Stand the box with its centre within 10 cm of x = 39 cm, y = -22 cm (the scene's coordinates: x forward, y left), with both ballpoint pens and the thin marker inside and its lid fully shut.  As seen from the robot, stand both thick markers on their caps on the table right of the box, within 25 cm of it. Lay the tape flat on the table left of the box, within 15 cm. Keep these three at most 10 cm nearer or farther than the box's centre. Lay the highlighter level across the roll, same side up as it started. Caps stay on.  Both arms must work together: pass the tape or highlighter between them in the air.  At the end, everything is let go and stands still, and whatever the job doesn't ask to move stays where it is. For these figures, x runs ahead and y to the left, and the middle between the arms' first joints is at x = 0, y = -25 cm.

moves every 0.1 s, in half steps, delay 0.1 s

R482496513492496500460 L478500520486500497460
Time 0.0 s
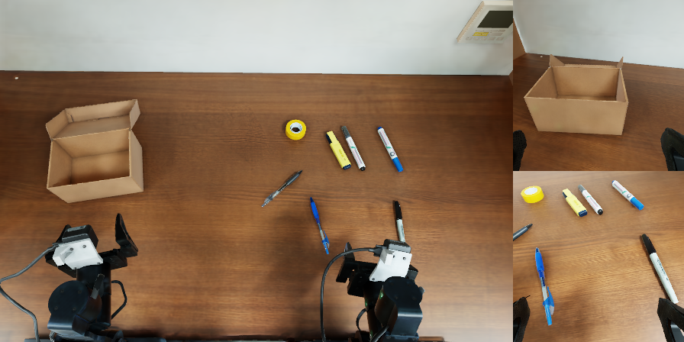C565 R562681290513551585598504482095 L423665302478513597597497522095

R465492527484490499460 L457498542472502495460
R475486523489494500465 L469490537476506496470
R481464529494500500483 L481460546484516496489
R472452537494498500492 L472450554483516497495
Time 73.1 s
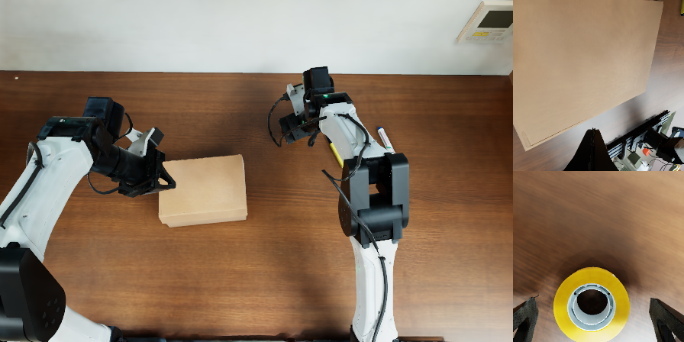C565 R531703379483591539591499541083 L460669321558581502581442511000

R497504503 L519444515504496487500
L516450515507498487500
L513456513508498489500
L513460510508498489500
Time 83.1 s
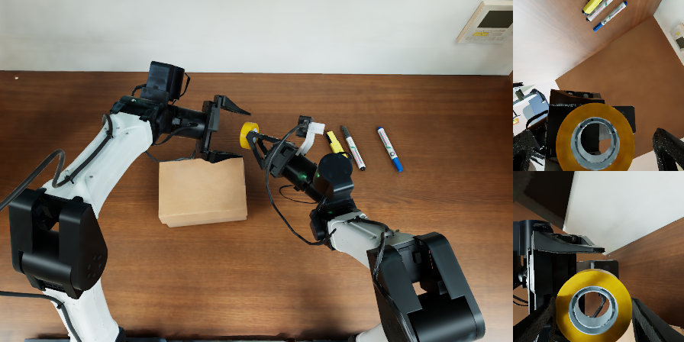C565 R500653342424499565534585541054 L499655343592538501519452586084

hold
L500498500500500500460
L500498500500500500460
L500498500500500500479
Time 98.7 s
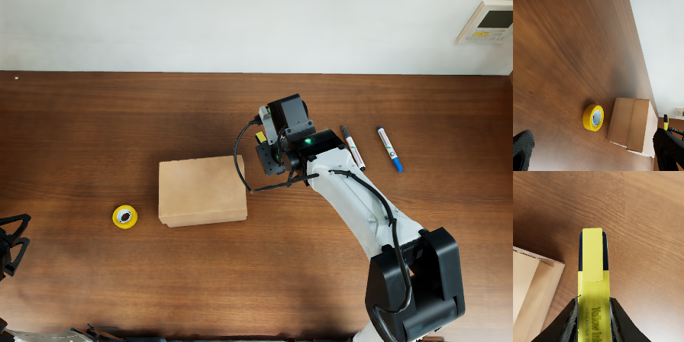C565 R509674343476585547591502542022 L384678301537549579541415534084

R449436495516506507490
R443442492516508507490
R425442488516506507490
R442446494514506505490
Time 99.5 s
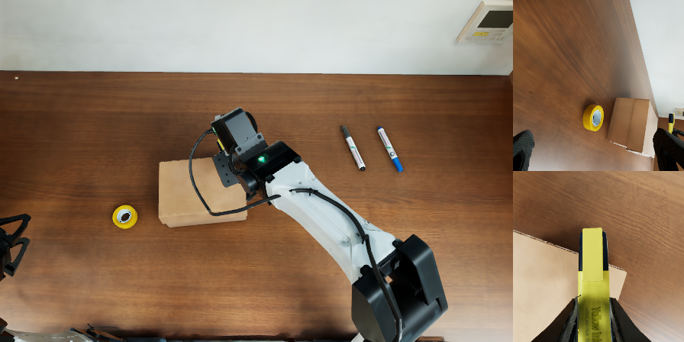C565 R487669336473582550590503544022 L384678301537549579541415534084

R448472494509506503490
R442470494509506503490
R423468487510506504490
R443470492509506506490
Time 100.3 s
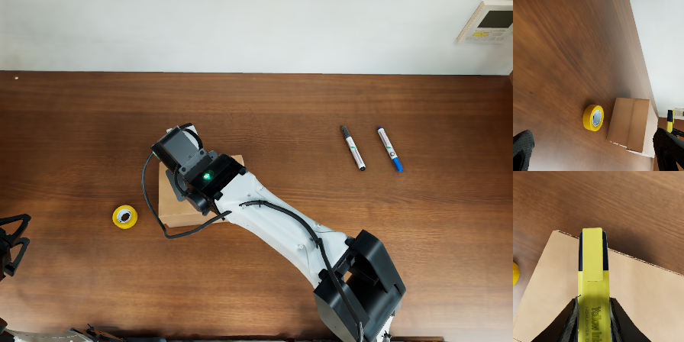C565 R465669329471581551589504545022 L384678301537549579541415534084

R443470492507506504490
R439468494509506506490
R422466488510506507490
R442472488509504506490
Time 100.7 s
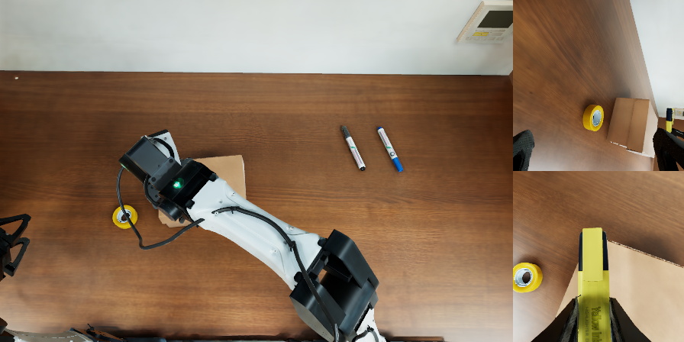C565 R454669325471581550589504545022 L384678301537549579541415534084

R443472489509506506490
R440470492509506506490
R422468488510506507490
R442472488509504506490
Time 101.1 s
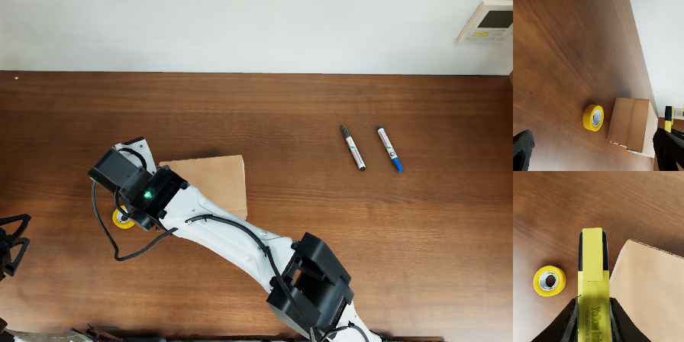C565 R443669321470581551589504546022 L384678301537549579541415534084

R443480489509504506490
R440486492509504503490
R426490490510504504490
R433518485509502503490
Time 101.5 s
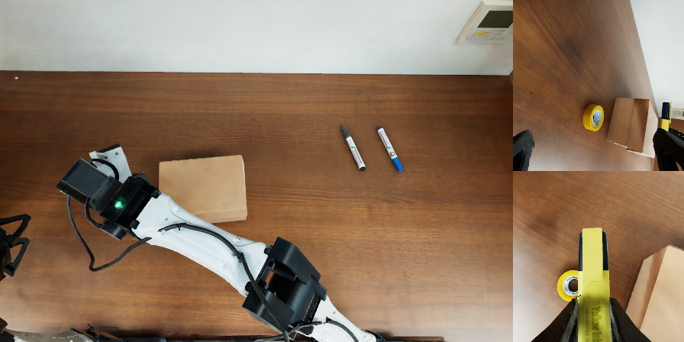C565 R433670318469580551588505547022 L384678301537550579541416534084

R448536488506504503490
R459546496504504501490
R472522506506506503490
R479524507507504501490
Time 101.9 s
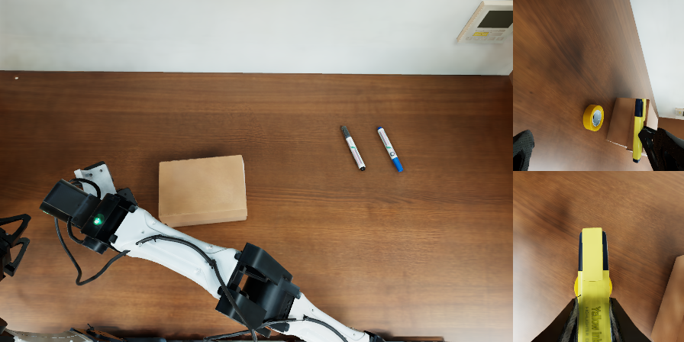C565 R425681314470582549588503548022 L384678301537550579541416534084

R480524509506504500490
R482532507506504500490
R486536506503502497490
R490528504
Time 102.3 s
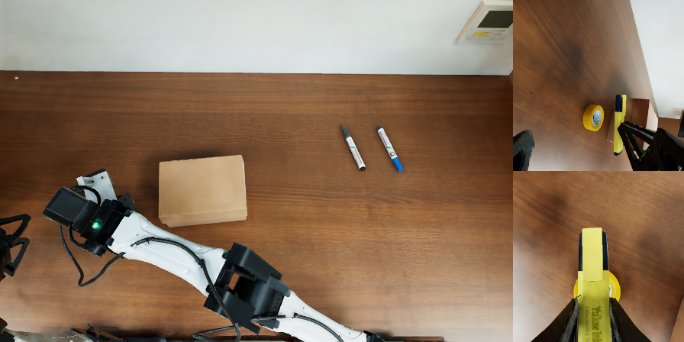C565 R423690314473583548588502547022 L384678301537550579541416534084

R490516507506502500490
R492508506507502501490
R494512506
R496510504
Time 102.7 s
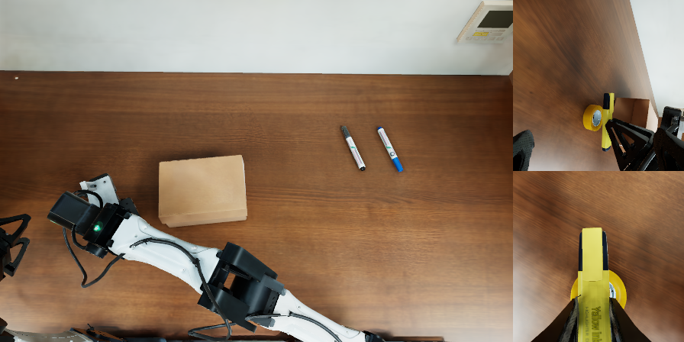C565 R421695314473583548588501547022 L384678301537550579541416534084

R501514501
R504520501
R504522501
R504520501
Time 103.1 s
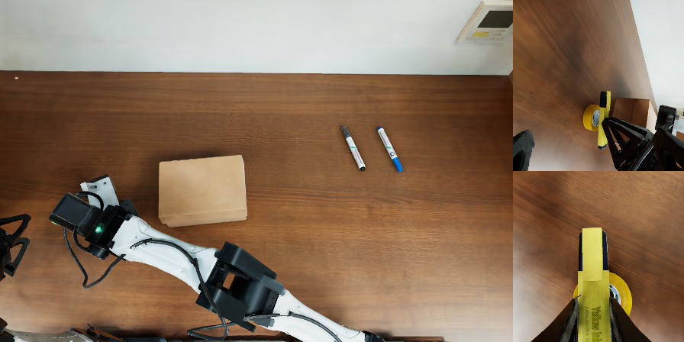C565 R421697314472583549588502547022 L384678301537550579541416534084

R504514501
R504508501
R503504503
R503502503
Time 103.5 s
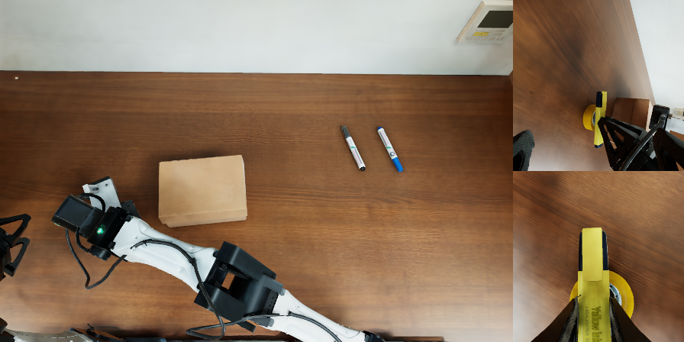C565 R421699314473583548588502547022 L384678301537550579541416534084

R503502503
hold
hold
hold
hold
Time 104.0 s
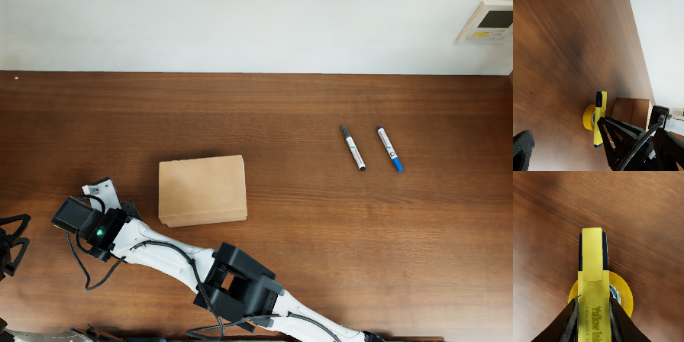C565 R421699314473582550588500547022 L384678301537550579541416534084

hold
hold
hold
hold
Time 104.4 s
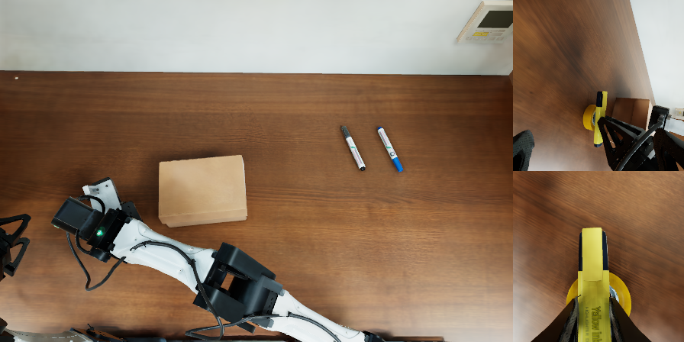C565 R421699315474582551589499546022 L384678301537550579541416534084

R500498500497500500516
R500498500499500499516
R497498500499500499511
R496494501
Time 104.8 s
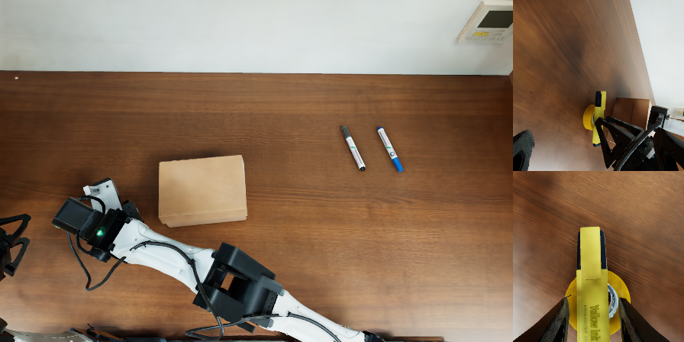C565 R422700314475583550589499546037 L384678301537550579541416534084

R493488502
R493482502
R496474501
R497466500
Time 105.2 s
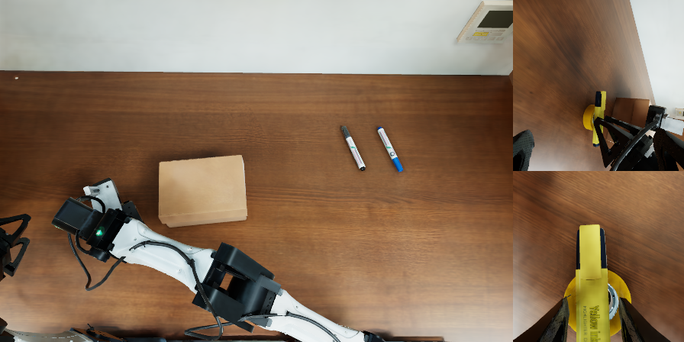C565 R422700315475583550589498546037 L384678301537550579541416534084

R499444499501500504500
R499426499502500507500
R503386494504500513500
R504346493509500520500
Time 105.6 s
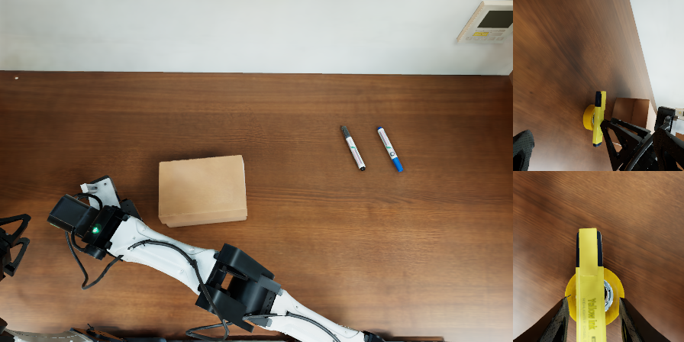C565 R423696314477584549589497546037 L384678301537550579541416534084

R500356494510500521500
R525350500512500522500
R557366502513500518500
R584404512510502510500
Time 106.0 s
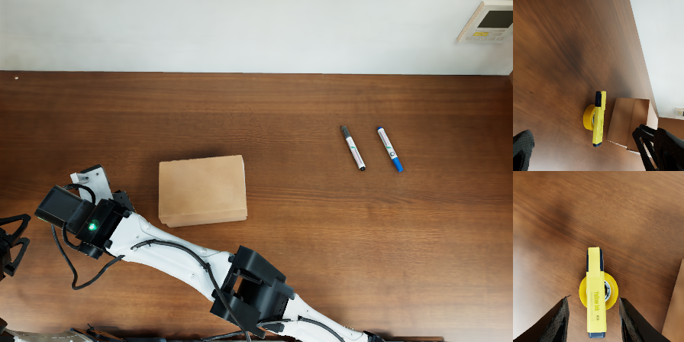C565 R424679313470580552589503546037 L384678301537550579541416534084

R594426521510502507500
R604452531510504501500
R582470527506502497500
R579476522506500497500
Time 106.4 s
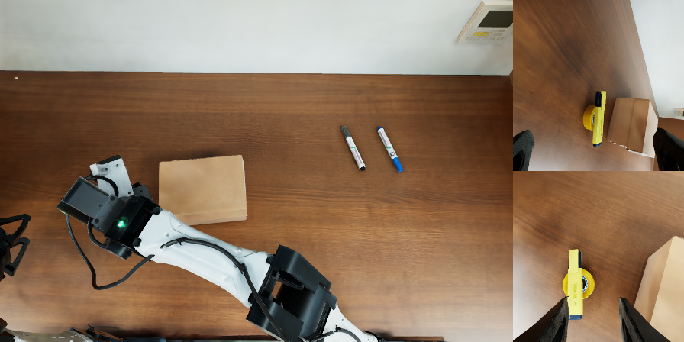C565 R436670315468576556590506544037 L384678301537550579541416534084

R581476520507500501500
R596476521508500500500
R577470519507500501500
R577472519507498501500
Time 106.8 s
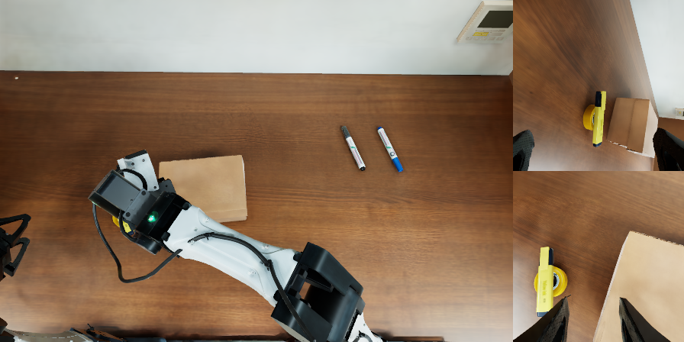C565 R447670319470575558591504542037 L384678301537550579541416534084

R581478517507498501500
R596484519
R575480515
R574480513504496501500
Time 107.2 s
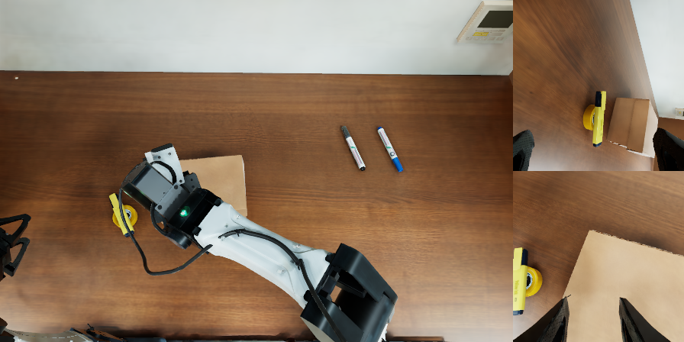C565 R459670322471574561591503540037 L384678301537550579541416534084

R578484512506496503500
R595488514506498500500
R574484510506498500500
R572484509506496500500
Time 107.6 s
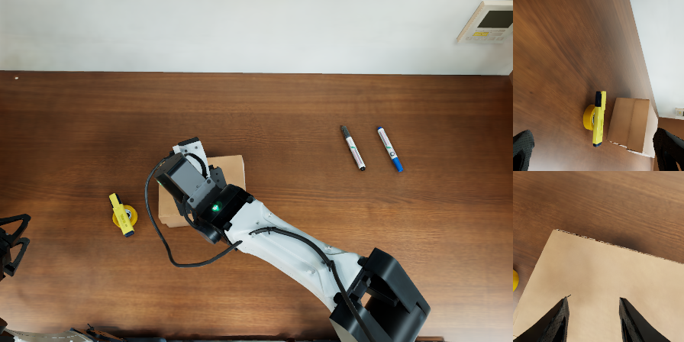C565 R470669326471572563592503539037 L384678301537550579541416534084

R578488509507496501500
R594492513506496500500
R572490509506496500500
R569490506506494500500
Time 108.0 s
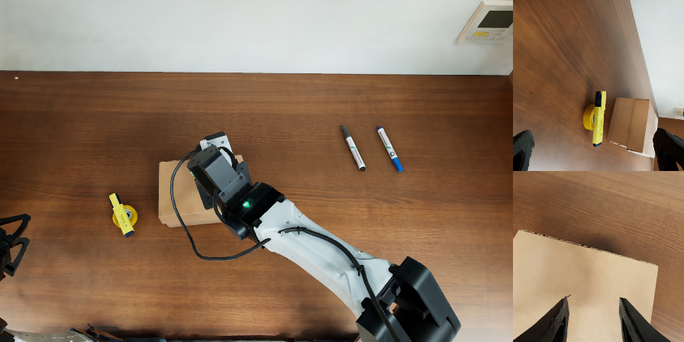C565 R482668329472571565593502537037 L384678301537550579541416534084

R574492505506494500500
R589494509506496500500
R568490505506496500500
R567494503506494500500
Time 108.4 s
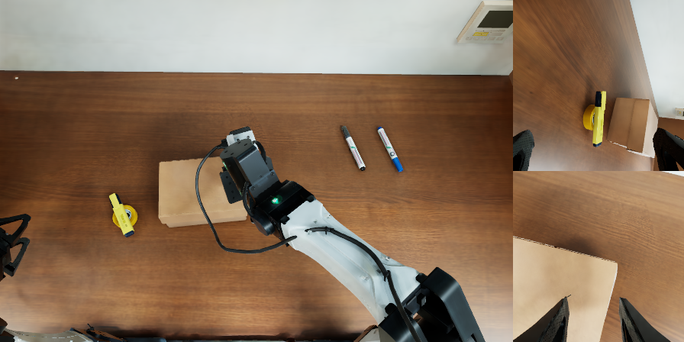C565 R494668333473569567594502535037 L384678301537550579541416534084

R572498503506494500500
R588502507506494500500
R565500502506494500500
R561506501506492500500
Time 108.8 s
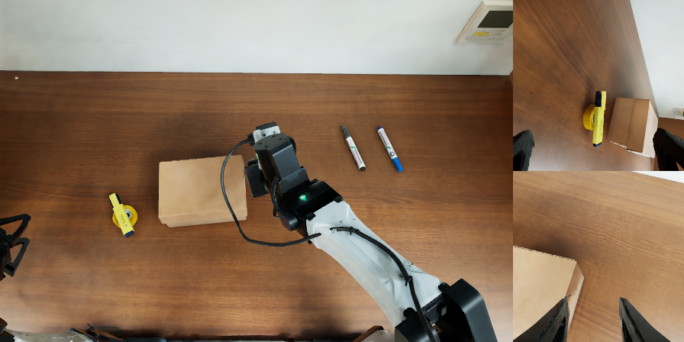C565 R506669336475568569594501533037 L384678301537550579541416534084

R565514499506492500500
R581520503506494500500
R561514498506492500500
R557514496506492500500
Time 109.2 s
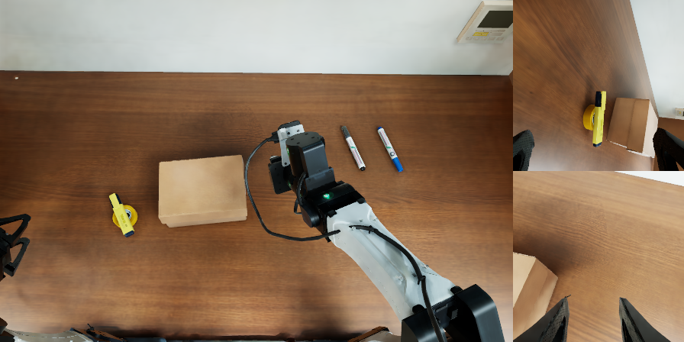C565 R517671339476566571595501532037 L384678301537550579541416534084

R561514498506492500500
R576520502506494500500
R555514498506492500500
R552518495506490500500
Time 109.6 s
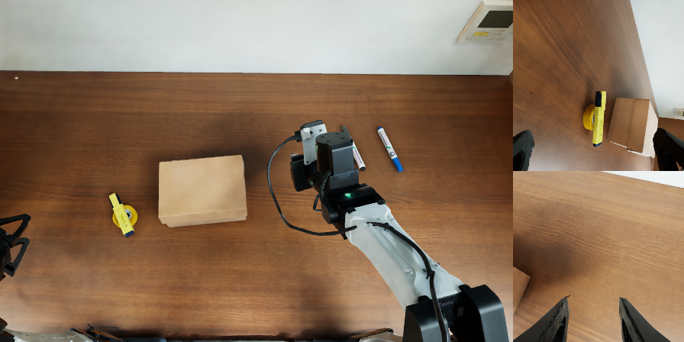C565 R529674342477564573595500530037 L384678301537550579541416534084

R558524498504490501500
R575534500503494500500
R552536495500492500500
R547542492499490499500
